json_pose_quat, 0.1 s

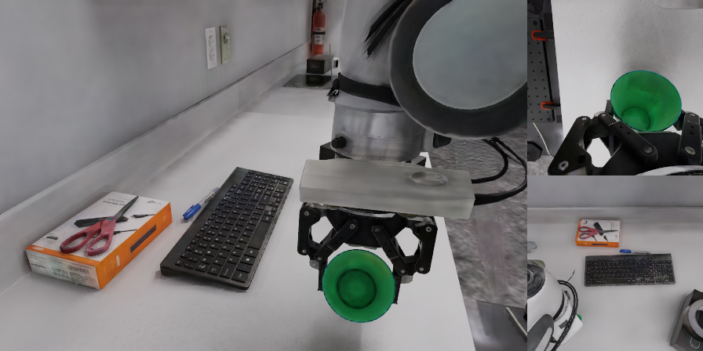R 390 -37 69, -1 8 -100, 100 1 -1, 72. Camera 400 334 380, 24 -87 -42, -96 -27 0
{"arm": {"position": [0.390, -0.037, 0.069], "rotation": [0.033, -0.705, -0.708, -0.027], "gripper": 0.072}}

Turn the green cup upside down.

{"arm": {"position": [0.391, -0.039, 0.061], "rotation": [-0.031, -0.705, -0.708, 0.036], "gripper": 0.031}}
